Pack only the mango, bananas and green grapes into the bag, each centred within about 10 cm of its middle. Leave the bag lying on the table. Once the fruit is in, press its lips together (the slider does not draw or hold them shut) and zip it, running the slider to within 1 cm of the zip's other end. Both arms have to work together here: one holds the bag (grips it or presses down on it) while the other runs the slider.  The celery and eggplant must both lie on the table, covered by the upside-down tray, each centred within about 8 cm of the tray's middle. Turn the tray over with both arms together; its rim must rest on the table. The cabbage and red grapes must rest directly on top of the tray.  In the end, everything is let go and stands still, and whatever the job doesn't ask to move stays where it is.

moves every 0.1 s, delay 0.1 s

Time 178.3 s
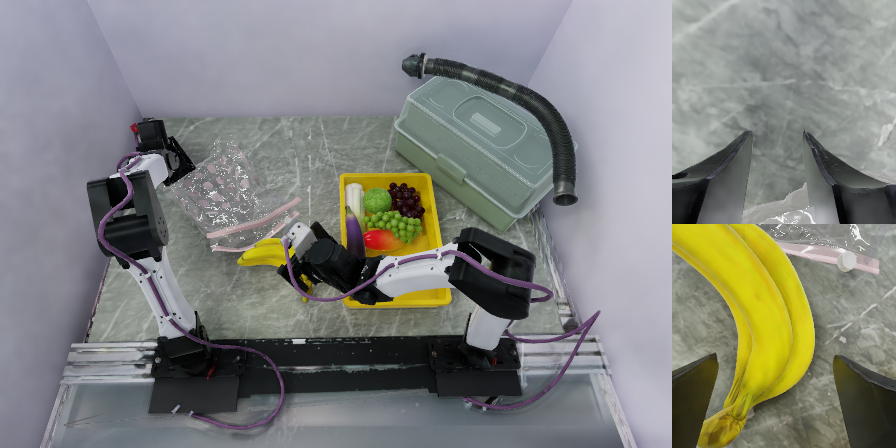C559 R482719360434550556555482581087 L398723425478574563581478555040

R491511508
R489510508
R489507508
R488504507
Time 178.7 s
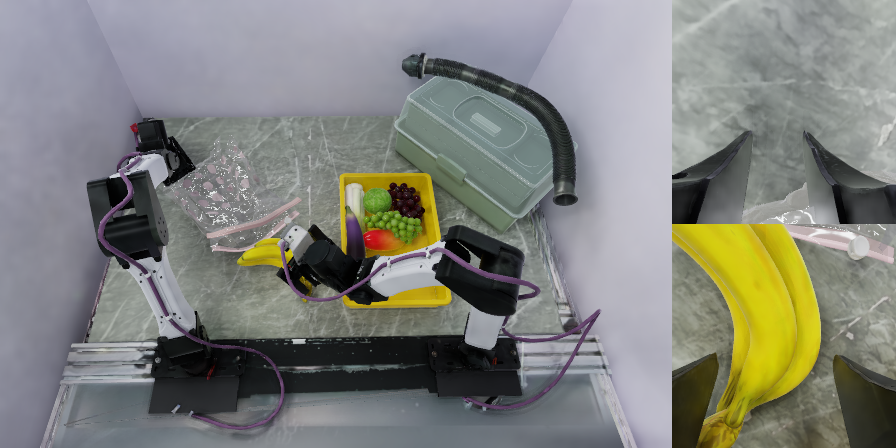C559 R482724360435552555554481582087 L398723425478574563581478555040

R488503508500499503500
R488504508500499503500
R489506509
R489506508
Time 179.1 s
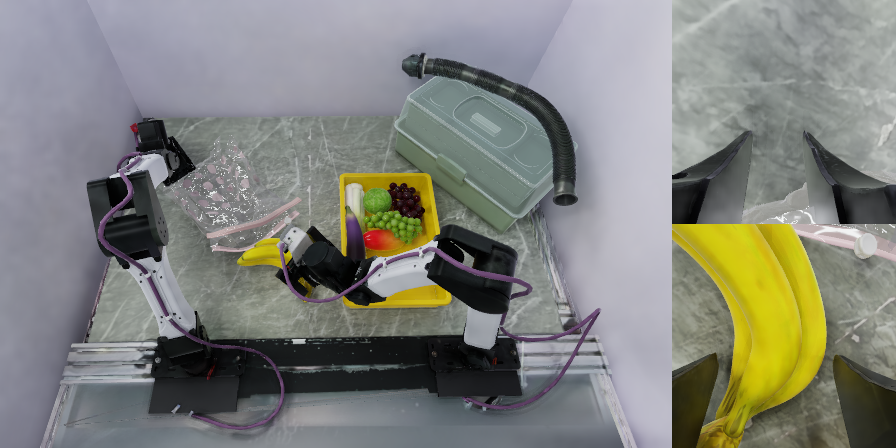C559 R481726361435552555554481582087 L398723425478574563581478555040

R490503507
R491500506
R491498506500500503460
R491498506500500503460
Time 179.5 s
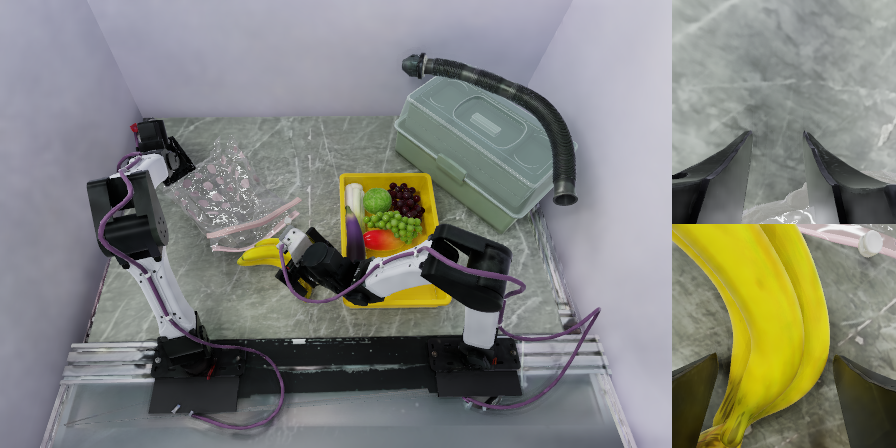C559 R481727361434552555554481582077 L398723425478574563581478555040

R492499506500500502460
R492500506499500502460
R493499505500500502460
R494498504500500502460
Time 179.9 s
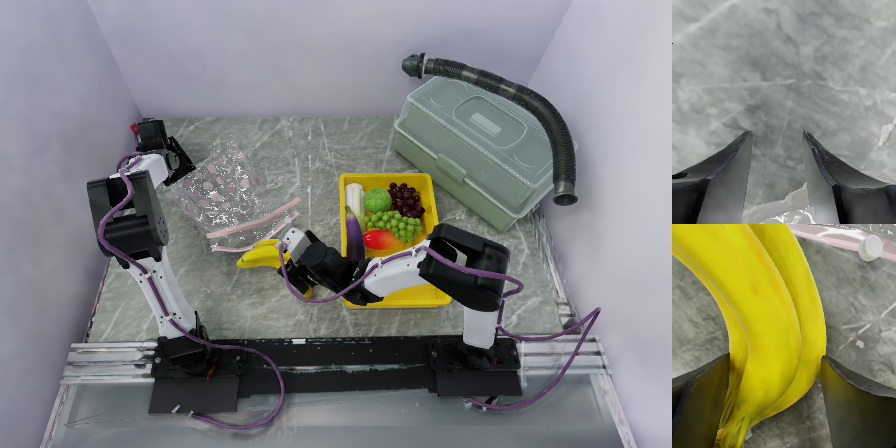C559 R480727362434551555554482582067 L398723425478574563581478555040

R497499502
R498499501
R499499501
hold
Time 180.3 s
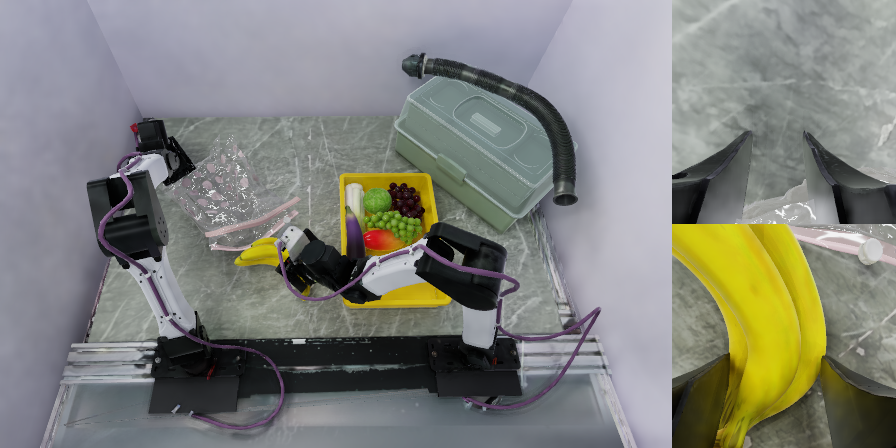C559 R479727362434551555554482582067 L398723425478574563581478555040

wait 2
R502495498498502496490 L495500504
R504492497496504492490 L491500508
R507487495493506485490 L487500512
R512483493491509481490 L484500516
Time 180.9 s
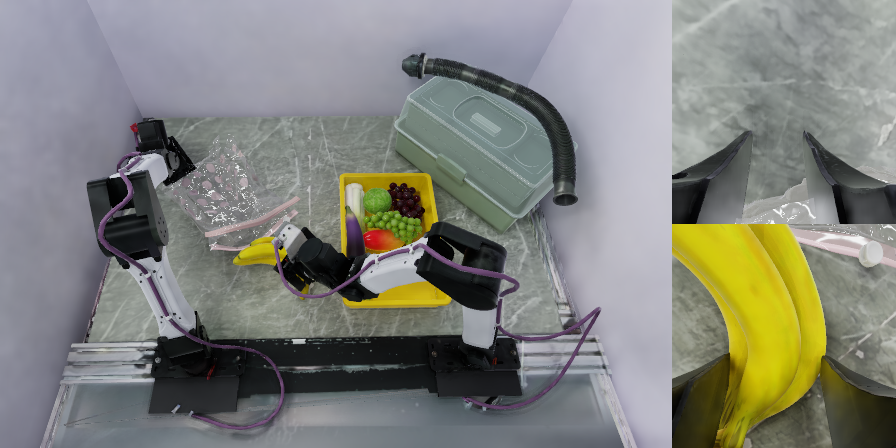C559 R478726363435553555554482582067 L398723425478574563581478555040

R517482491488512478490 L481503517
R521482487486514476490 L480505515
R525484485484515475490 L485506511
R528490485483515473490 L490505507
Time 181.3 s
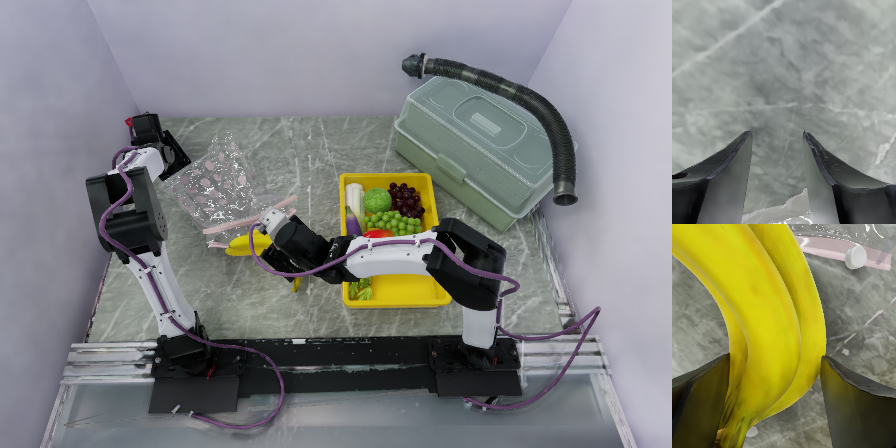C559 R476717364447565554559482579067 L394722429477574563580477556040

R530500485481515471490 L495504504
R532507485479515470490 L496504504
R532506486478515470490 L495503505
R531501488477515472490 L495503505
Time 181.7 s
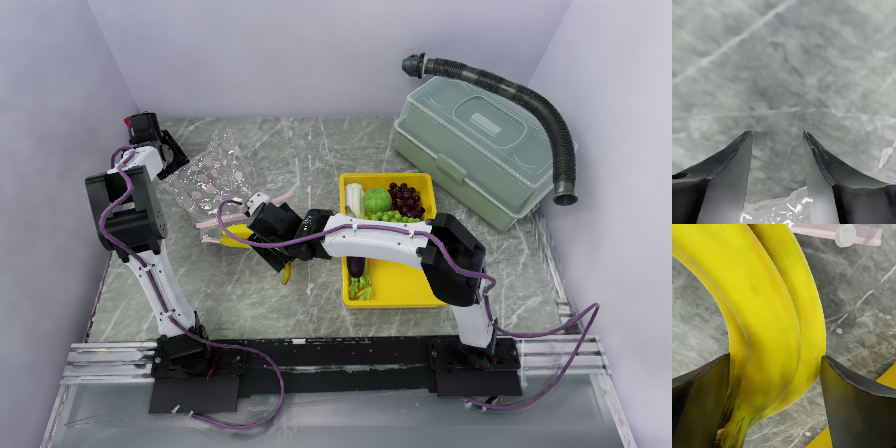C559 R474711364465580549565483574067 L393722430477574563580478555040

R530499489479513476490 L495503504
R532500489481511479490 L496503502
R535504485486508482490 L498502501
R532505483490505485490
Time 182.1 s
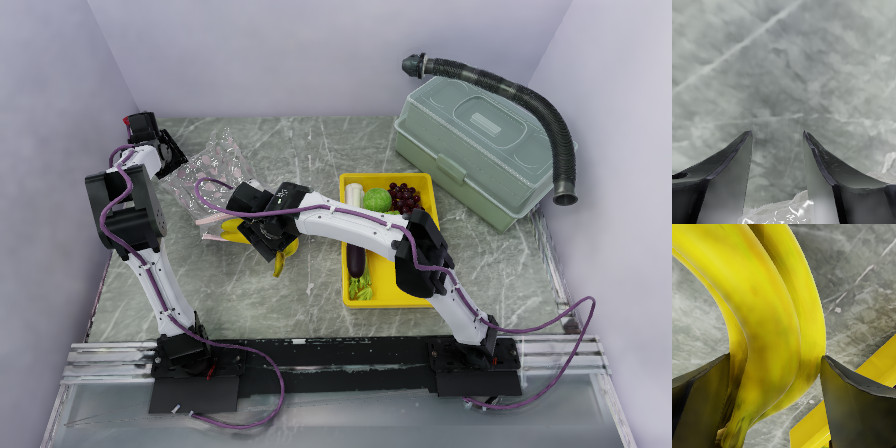C559 R474708365483591538570484569067 L391723431478574563581478555040

R526508484493504488490
R520510488495503491490
R515512490497503493490
R514514491497503494490
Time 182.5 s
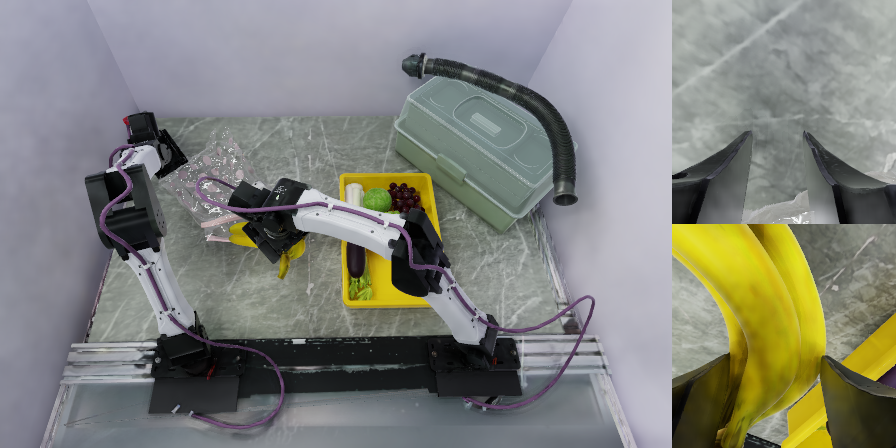C559 R477709363487593536571483569067 L391723431478574563581478554040

R513515492497503494490
R514517492498504493490
R512517492498503494490
R513518493498503494490
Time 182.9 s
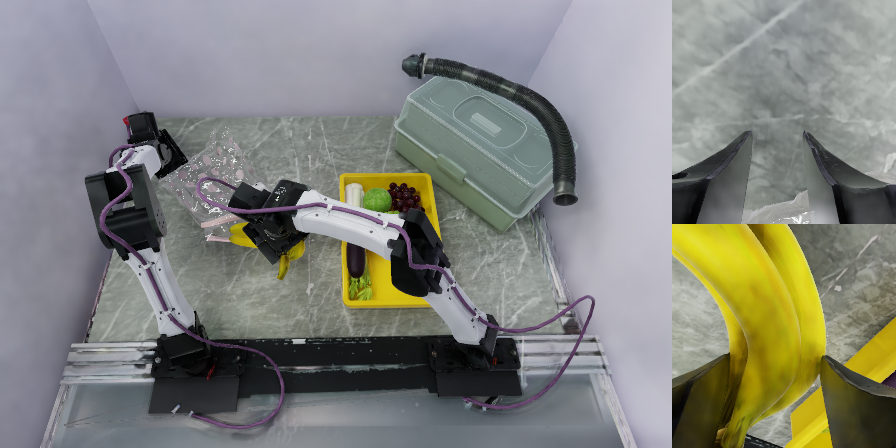C559 R477710363487592536572484567067 L391723431478574563581478554040

R515517493498503493490
R514513493498502493490
R514511493498502493490
R515510493498502493490
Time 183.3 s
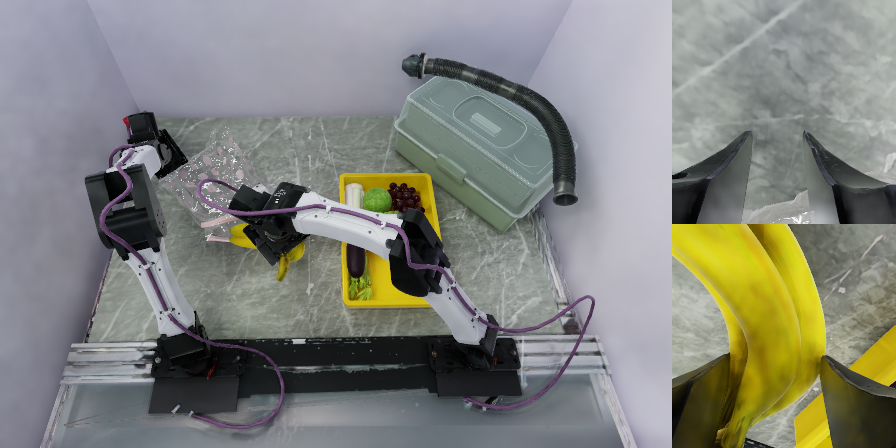C559 R477712363487593536573484567067 L391723431478574563581478554040

R515510493498502493490
R514510493498501493490
R512507495499501494490
R510503497500501495490
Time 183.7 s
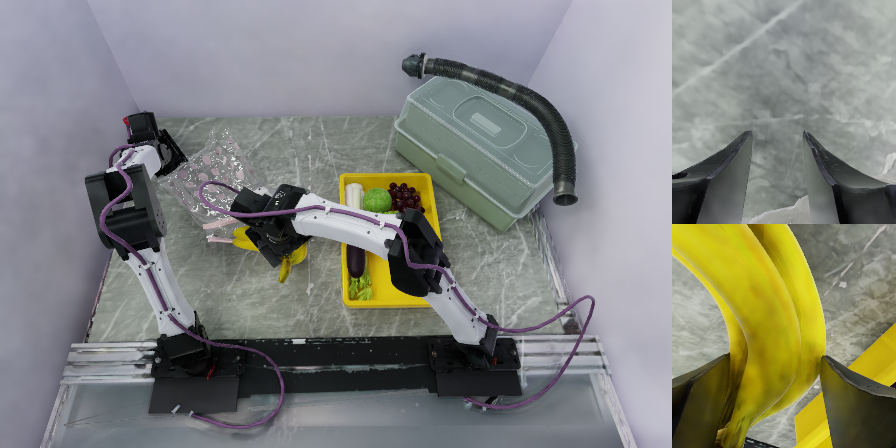C559 R478714362490593535574484566067 L391723431478574563581478554040

R508502498500500496490
R506501498500500497490
R504501499
hold
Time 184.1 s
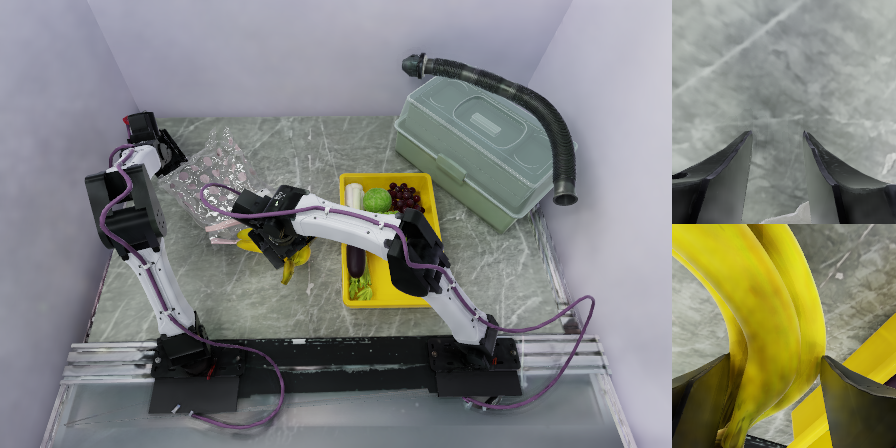C559 R480715362493594534574482565067 L391723431478574563581478554040

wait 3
R498499500
hold
R498499500
R498499500
R498499500
R498499500
R498499500
hold
hold
R498499500
R499497503501499501490 L500500502498501498500
R499495507501498502490 L501500505495501496500
R495494510 L502501509492502493500
